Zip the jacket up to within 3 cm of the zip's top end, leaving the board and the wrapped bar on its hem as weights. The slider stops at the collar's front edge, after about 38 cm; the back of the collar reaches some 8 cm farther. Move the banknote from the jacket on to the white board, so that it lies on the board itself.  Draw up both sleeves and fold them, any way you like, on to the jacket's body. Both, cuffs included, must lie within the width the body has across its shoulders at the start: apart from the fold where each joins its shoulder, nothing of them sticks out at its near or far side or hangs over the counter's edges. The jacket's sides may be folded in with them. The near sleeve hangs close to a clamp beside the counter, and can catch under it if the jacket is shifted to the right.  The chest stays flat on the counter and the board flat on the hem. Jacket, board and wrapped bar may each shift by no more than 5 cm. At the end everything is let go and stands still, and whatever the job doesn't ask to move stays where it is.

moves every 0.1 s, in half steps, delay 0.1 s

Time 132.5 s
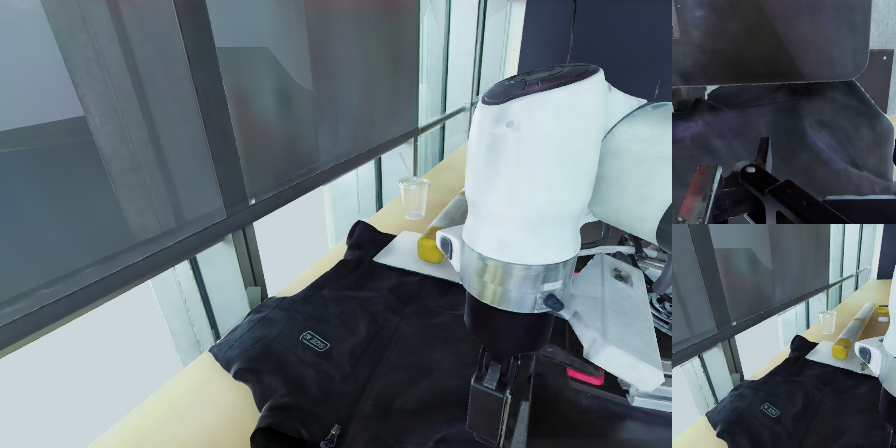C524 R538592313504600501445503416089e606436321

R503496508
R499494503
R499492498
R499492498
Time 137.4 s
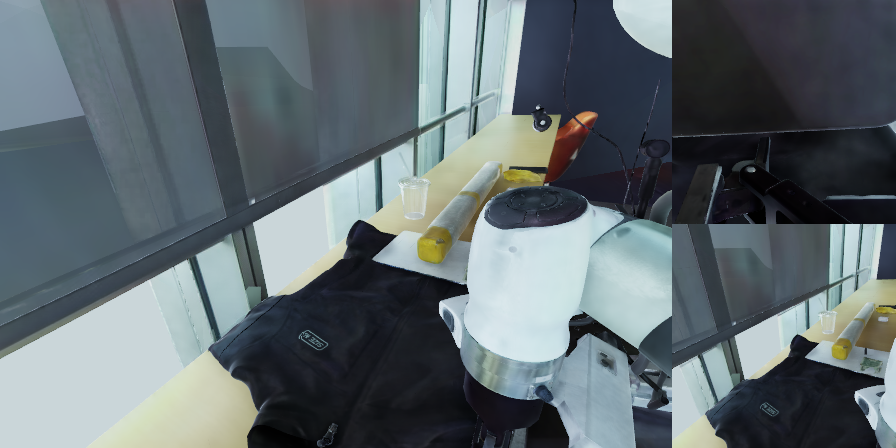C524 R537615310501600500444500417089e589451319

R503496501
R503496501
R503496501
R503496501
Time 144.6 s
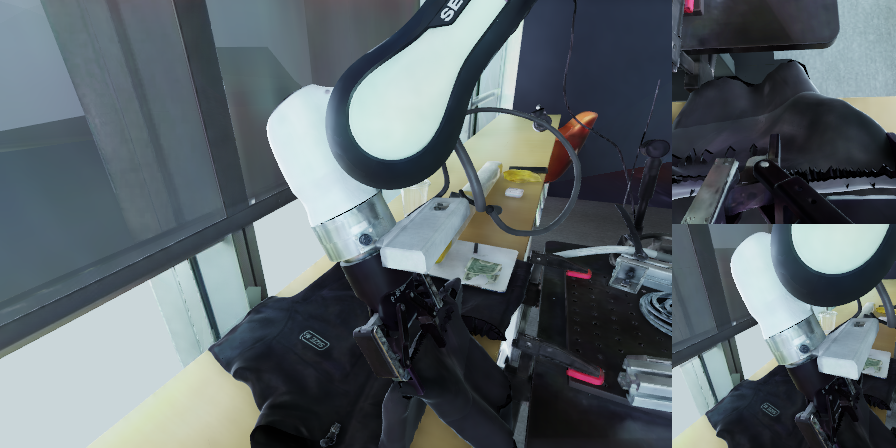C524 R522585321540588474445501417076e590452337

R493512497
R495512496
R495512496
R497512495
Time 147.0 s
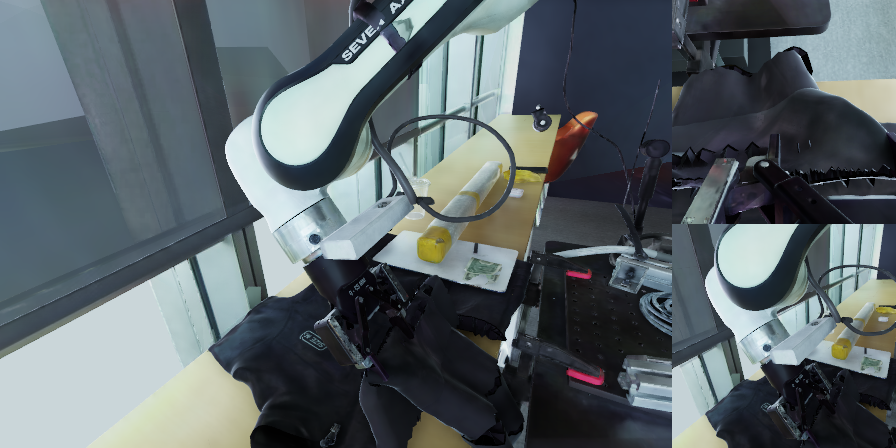C524 R513586326550580466444500417076e581468342

R473532513
R476530511
R479530509503498505490
R481528508504498507490
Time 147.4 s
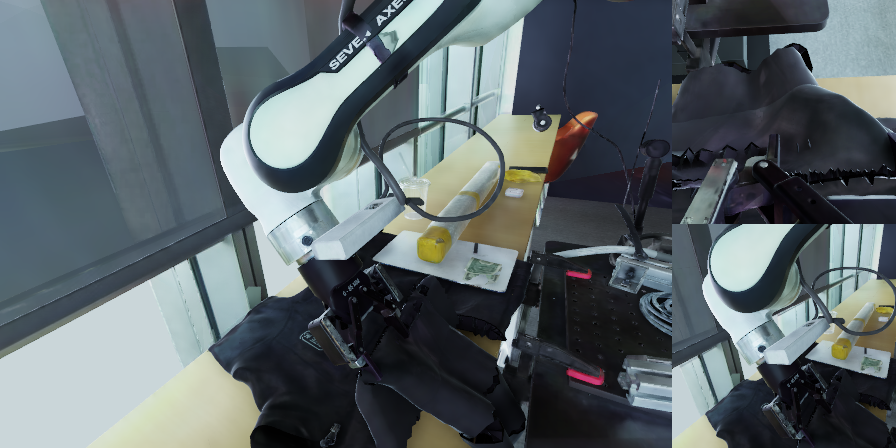C524 R512586327551578465443500418077e580471342

R484528506504498507490
R486526504504496507490
R488526503504496507490
R488526503504496507490
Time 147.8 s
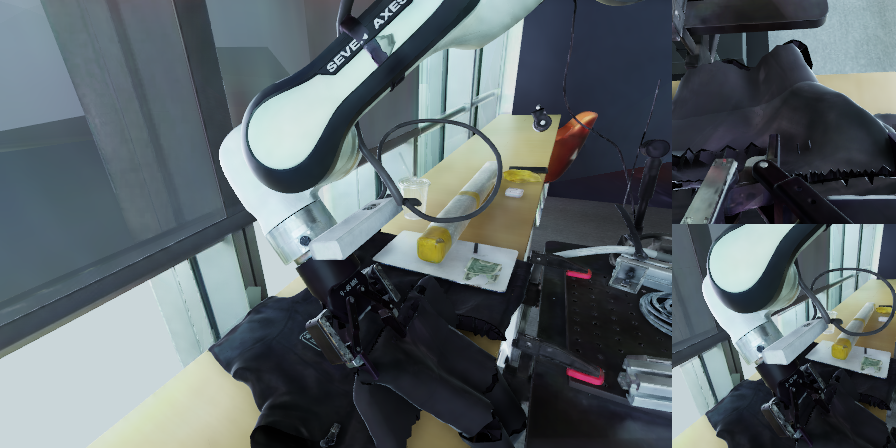C524 R511586328551579465443500418077e579472342

R489526502504496507490
R489526502504496507490
R489526502504496507490
R489526502503496505490
R489526502503496505490
R489524502503496505490
R489524502504496507490
R491524501504496507490
R491524501504496507490
R491524501504496507490
R487534506507496510514
R484544508510496515512
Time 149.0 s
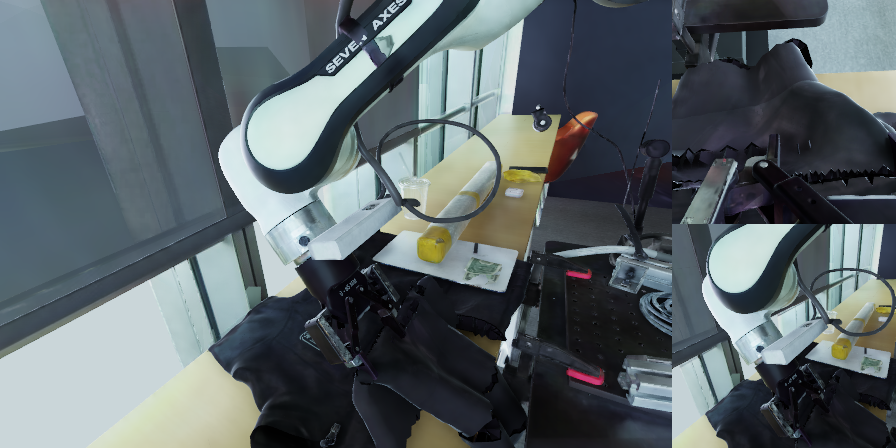C524 R511587328551579465443500418076e579473342

R482552512513496520512
R486554512516498521507
R499532506516498513500
R506522501517498511500
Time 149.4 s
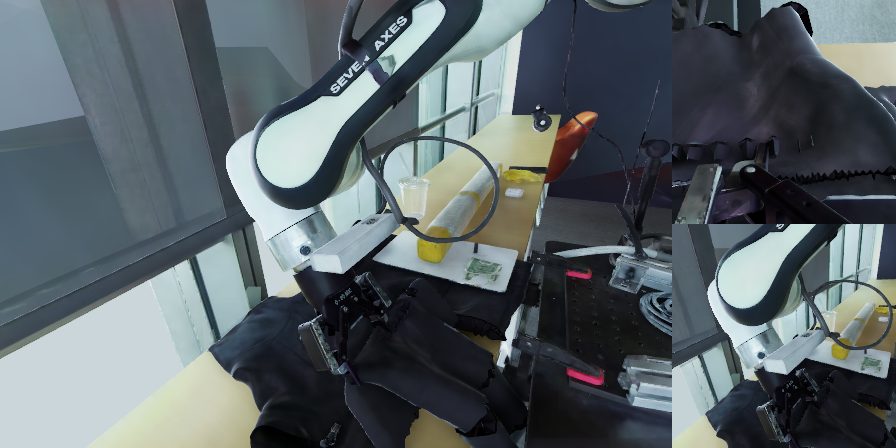C524 R506593331542584466443496418089e579473343

R515522497517498508500
R520520494516498506500
R523520492516498506500
R528520491517498503500
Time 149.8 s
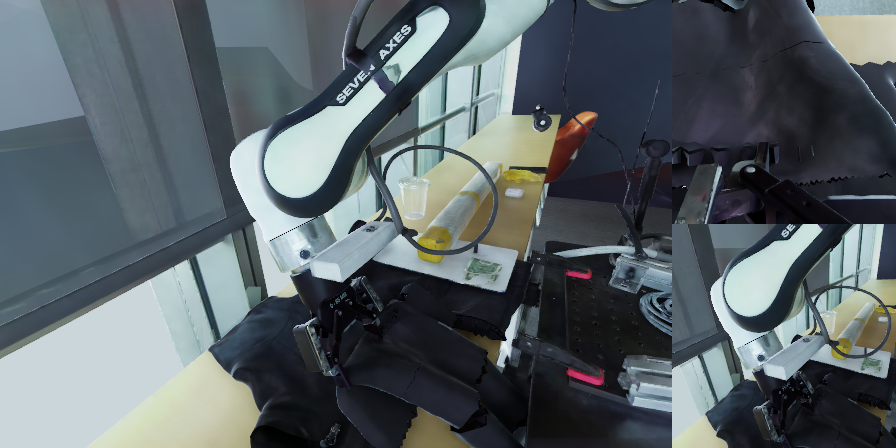C524 R503596332538587469443495418089e579473343

R529520490517498503500
R533518488516498502500
R534516487514498500500
R536512486513498498500
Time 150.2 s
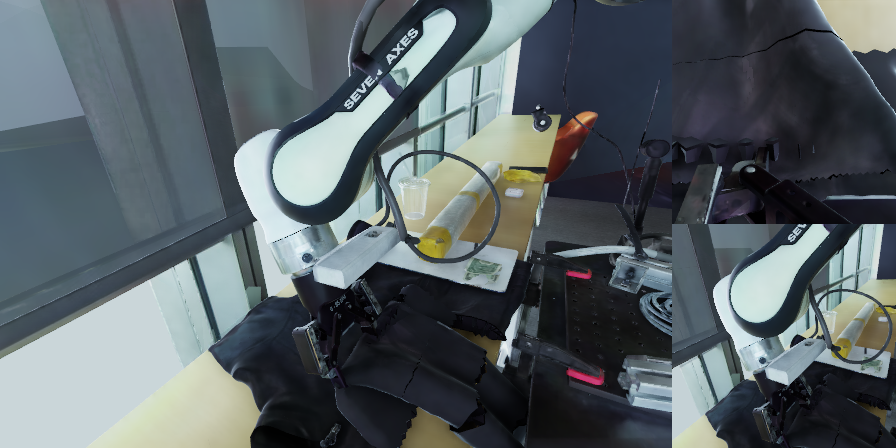C524 R503599332534589471444495418089e579472342

R528502488512498497500
R531496489512498497500
R531496489512498497500
R531496489511498495500
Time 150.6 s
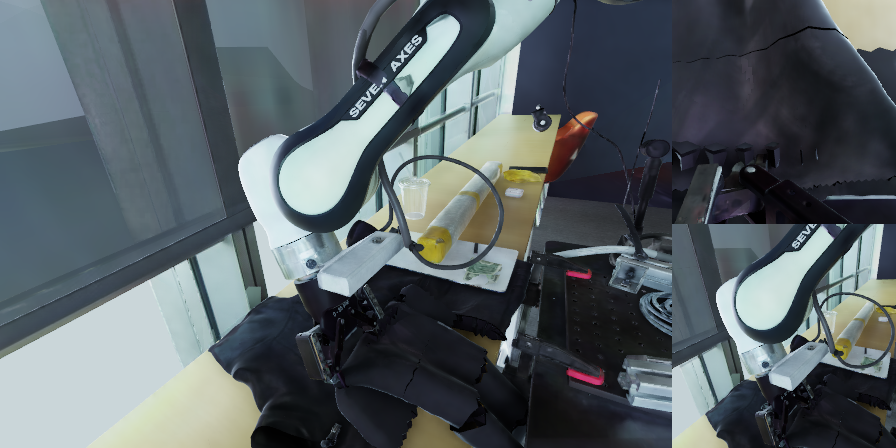C524 R502600333533590473444495417089e579471342

R531498489508500494500
R530500487506500494500
R527508490501502494500
R523512492498502494500
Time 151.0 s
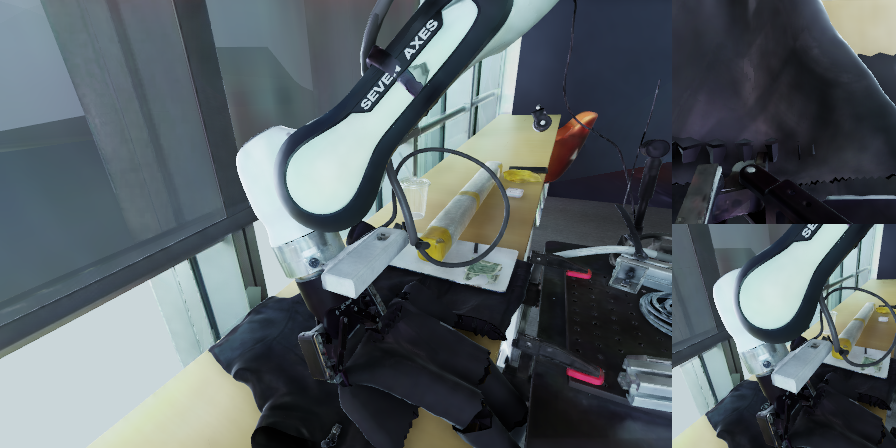C524 R504597332533591477445499417089e580468340

R520516494498502494500
R520516494498502494500
R518516495498502494500
R518516495498502494500
R518516495498502494500
R518516495498502494500
R518516495498502494500
R518516495498502494500
R518516495498502494500
R511520498503502501500
R504524502506502506500
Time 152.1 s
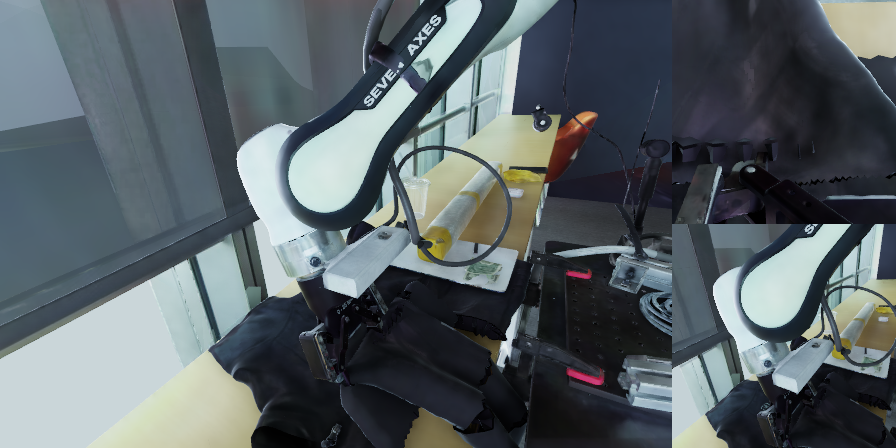C524 R504597332533591477445499417089e581468339

R499526506511502512500
R496526508512500514500
R493524507513500516500
R493522507513502516500
